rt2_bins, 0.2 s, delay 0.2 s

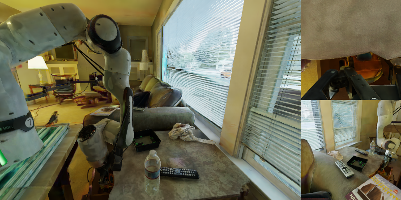R 285 72 -56, 15 26 -95, -13 -95 -28, 48. Camera 362 -472 520, 24 93 -28, 97 -25 2

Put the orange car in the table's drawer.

0 127 127 128 128 127 128 82
